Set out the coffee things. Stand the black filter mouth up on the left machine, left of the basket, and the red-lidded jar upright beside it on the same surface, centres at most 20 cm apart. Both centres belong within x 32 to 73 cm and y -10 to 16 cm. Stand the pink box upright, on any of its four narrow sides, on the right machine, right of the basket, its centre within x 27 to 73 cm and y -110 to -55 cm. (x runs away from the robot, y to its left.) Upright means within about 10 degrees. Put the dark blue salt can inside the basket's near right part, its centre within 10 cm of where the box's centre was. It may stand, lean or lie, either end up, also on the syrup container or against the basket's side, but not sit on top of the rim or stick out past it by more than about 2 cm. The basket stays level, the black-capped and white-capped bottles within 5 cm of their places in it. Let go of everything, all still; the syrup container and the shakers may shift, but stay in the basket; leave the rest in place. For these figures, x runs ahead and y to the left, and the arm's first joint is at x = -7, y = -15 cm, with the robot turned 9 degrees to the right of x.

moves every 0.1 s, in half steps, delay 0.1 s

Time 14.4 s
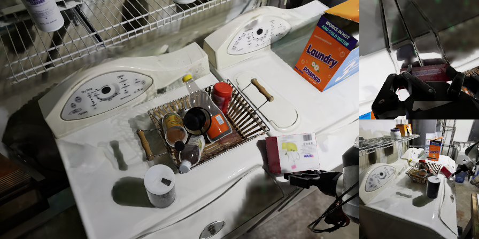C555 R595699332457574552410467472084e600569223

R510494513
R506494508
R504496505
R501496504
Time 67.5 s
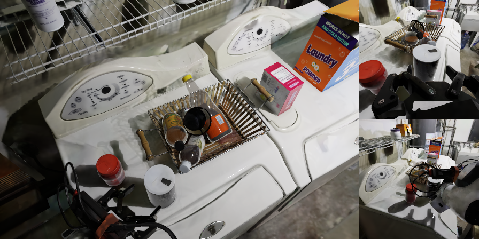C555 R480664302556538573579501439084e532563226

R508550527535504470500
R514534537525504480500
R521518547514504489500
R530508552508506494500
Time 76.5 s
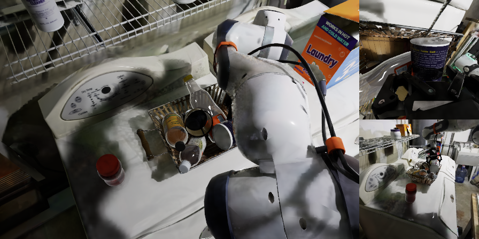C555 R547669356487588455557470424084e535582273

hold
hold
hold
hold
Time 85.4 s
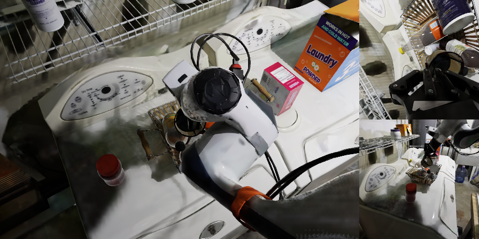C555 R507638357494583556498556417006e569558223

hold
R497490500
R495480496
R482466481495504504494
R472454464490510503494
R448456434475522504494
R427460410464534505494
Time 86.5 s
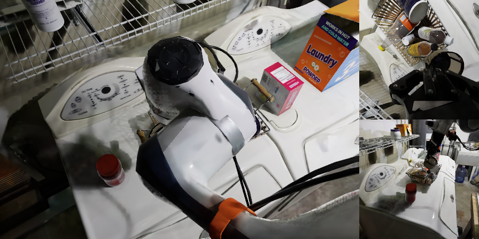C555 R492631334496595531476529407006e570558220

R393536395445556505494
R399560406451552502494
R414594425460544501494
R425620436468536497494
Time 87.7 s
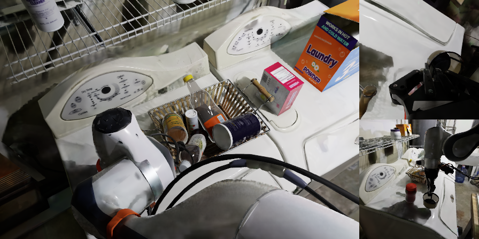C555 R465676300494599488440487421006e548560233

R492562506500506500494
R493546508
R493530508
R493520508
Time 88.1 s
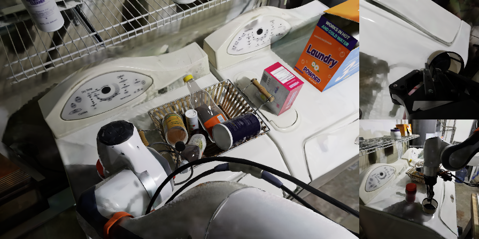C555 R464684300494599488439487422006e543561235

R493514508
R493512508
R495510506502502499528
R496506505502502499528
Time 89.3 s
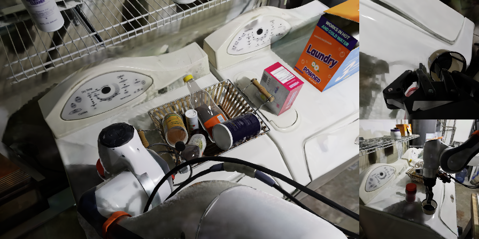C555 R464686301493599489438487423034e542561236

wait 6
R502490499
R502480499
R503454498
R506430495
R511396491500498497518
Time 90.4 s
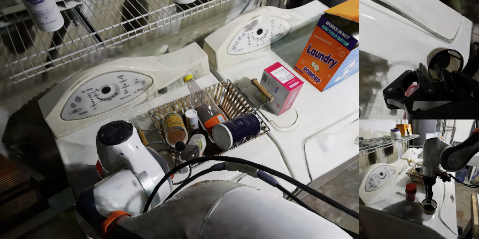C555 R463683301492599489438486423034e543561235

R514372489500498497518
R520366487502498496534
R522372486502498496525
R522396486502498496527
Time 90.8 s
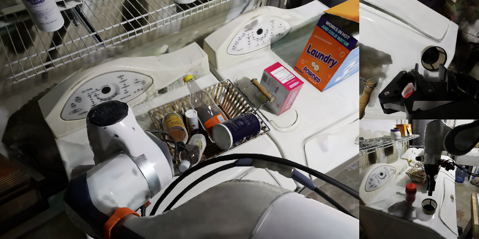C555 R463666299491599488438485423057e551559231

R520418487502498493519
R517448492502498493514
R515468496502500493505
R511486501502500493500
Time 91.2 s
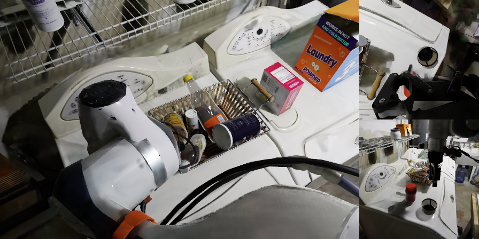C555 R464652297491599488438485423082e557558227

R510496503502498493500
R510502503502498493500
R510502503502498493500
R510502503502498493500
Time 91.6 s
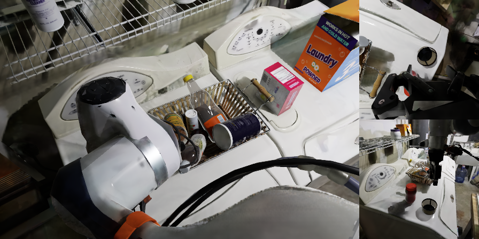C555 R464651297491599488438485423084e558558226

R508502504502498493500
R505502504
hold
hold
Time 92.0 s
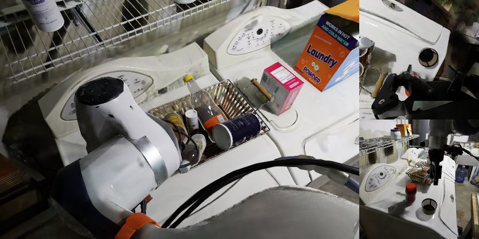C555 R466651297493599488438487423084e558558226

hold
hold
hold
hold
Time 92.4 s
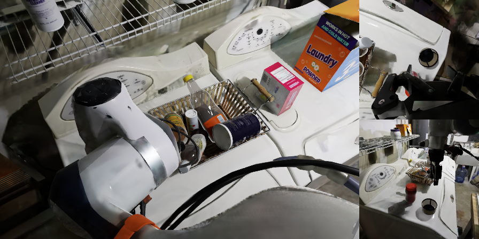C555 R466651297494599489438487423084e557558227

hold
hold
hold
hold
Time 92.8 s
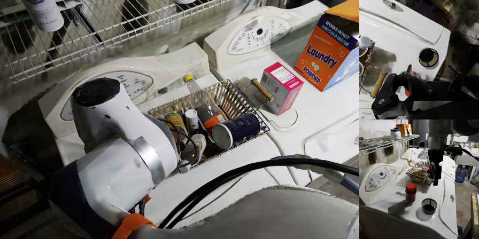C555 R465651297494599489438488423084e557558227

hold
hold
hold
hold
hold
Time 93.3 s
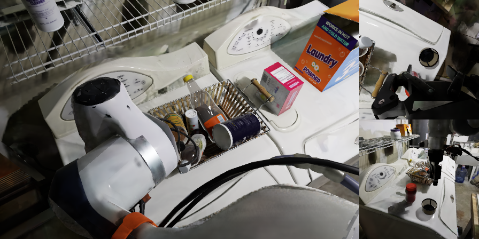C555 R465651297494599489438487423084e557558227

hold
hold
hold
hold
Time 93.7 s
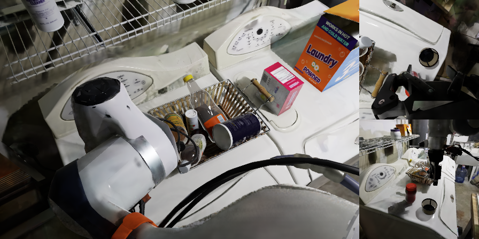C555 R465651297494599489438487423084e557558227

hold
hold
hold
hold
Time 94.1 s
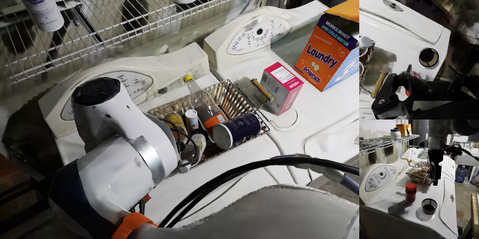C555 R465651297494599489438487423084e557558227

hold
hold
hold
hold
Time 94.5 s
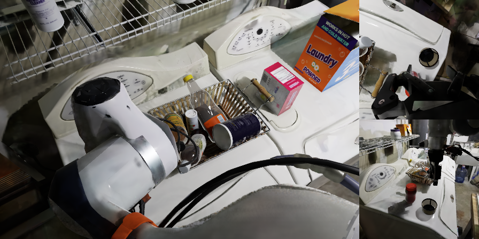C555 R465651297494599489438487423084e557558227

done
